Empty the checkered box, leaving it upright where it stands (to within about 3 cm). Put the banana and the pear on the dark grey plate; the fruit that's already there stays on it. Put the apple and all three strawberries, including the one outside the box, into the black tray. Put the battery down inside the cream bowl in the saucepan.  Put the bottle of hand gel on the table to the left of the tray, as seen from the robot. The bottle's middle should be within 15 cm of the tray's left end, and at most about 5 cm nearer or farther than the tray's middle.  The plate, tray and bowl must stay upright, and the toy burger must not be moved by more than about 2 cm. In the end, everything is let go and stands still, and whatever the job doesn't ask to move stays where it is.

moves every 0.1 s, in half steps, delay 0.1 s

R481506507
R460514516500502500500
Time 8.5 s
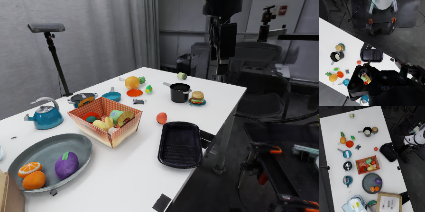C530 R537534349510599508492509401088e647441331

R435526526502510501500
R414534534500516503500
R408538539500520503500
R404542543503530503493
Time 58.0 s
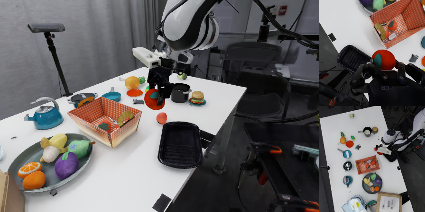C530 R496577393474597500451487586071e598451345

R588522500499502486490
R568514504499502489490
R563524504501502490490
R556532506502502494490
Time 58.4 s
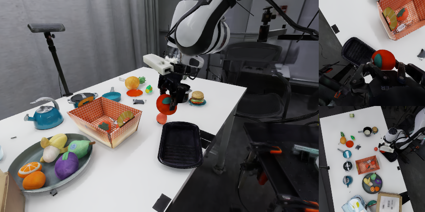C530 R508582391480598499450491586071e601449345

R560546507504502493490
R543534511504502495490
R534544513
R522550517
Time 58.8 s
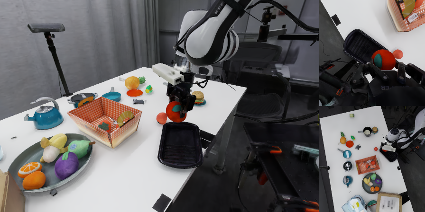C530 R517589389484599499449493586071e602449345

R518558516
R510554516
R500550518
R493542520
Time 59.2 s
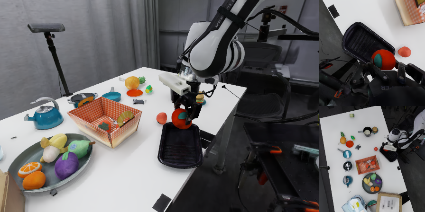C530 R522597387485599499449492585071e599451345

R489536522
R486530522500506503490
R486524522500506503490
R483522522
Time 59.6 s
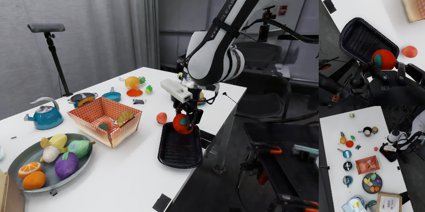C530 R523602387485599500449492585071e595453346

R483520522
R482520521
R480522523
R480516523
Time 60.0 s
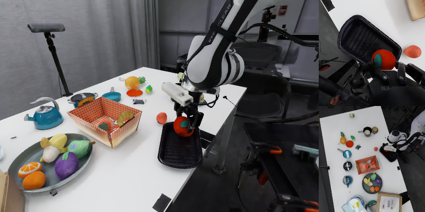C530 R524605387485599500449492586071e594454347

R479512524
R478506526
R476502524
R476500524
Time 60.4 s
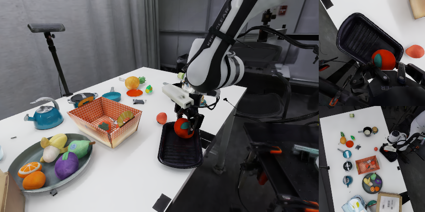C530 R524607387485599500449492586071e593455348

R476500524500504503517
R479502521502504501517
R485504514500502500517
R493506508500502500509
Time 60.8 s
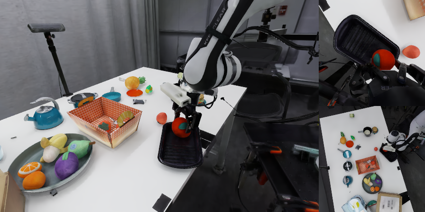C530 R522606389483599500450491586083e592455348

R500504503
hold
R503498500
R503496500
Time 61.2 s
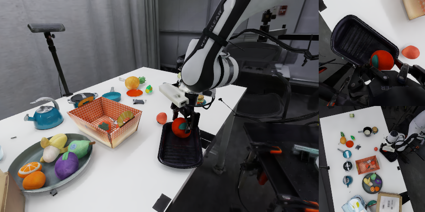C530 R521607390483599501451491587088e590456349

R501496498
R501496498
R501496498
R503496497
R503496497
R503496497
R503496497
R503496497
R503496497
R503496497
R503498497
R503498497
R504500495
R503500497
hold
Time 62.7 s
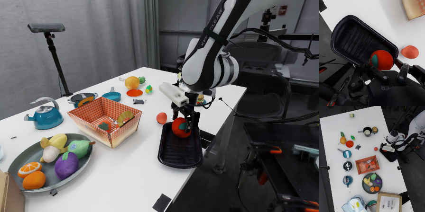C530 R521607390483599501451491587088e591456349

hold
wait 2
R503478500
R503456500
R484422500
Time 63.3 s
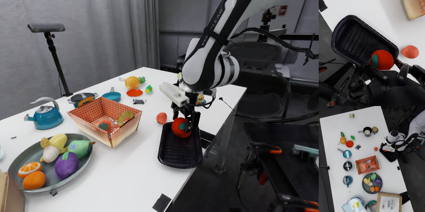C530 R521606390483599501451491587088e592455348

R463396500
R429392499
R402396502500500500500
R391422506501500498495
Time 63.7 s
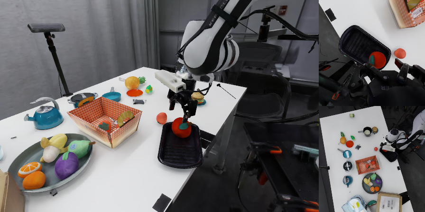C530 R516593390483598500449491586088e598451345

R393446513503500497495
R398468517
R398482520505500497500
R394492524505500497500
